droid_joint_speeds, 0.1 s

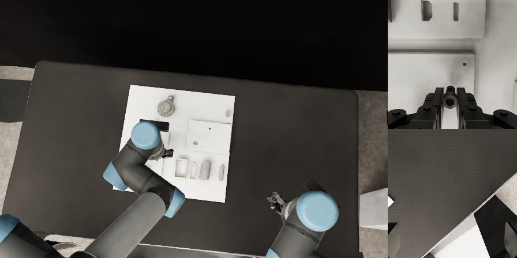R joints -205 -117 116 -89 -91 17, 323 -254 316, -2 -1 -100, -67 -75 2, 85. L joints -208 -74 121 -137 -90 -29, 491 143 59, 0 0 -100, 1 -100 0, 12. Camera 246 -26 1381, 26 4 -97, 13 -99 0

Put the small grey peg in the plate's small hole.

[0.00, 0.00, 0.00, 0.00, 0.00, 0.00, 0.00, -0.01, 0.00, 0.02, -0.02, 0.00, -0.01, 1.00]
